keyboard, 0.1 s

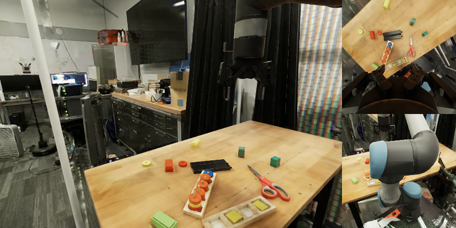R 204 80 484, 0 100 2, 100 0 -2, 85. Camera 393, -1 24 97, 100 3 0

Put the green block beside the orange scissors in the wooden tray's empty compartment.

> d6 f11 w14 q2
